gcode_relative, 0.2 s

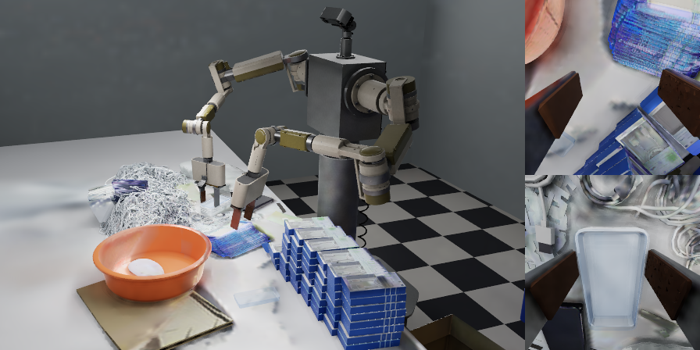R 463 -194 48, -1 1 -100, 56 -83 -1, 63. L 465 221 148, 17 -19 -97, -75 -66 0, 74. Camera 948 1738 883, -32 -88 -34, -94 34 0

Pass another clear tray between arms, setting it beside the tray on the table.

T1 G91 G1 X0.0 Y0.0 Z0.0 A0.0 B0.0 C0.0 S61.1
T2 G91 G1 X-2.0 Y-42.8 Z10.4 A0.2 B0.1 C-10.4 S73.9
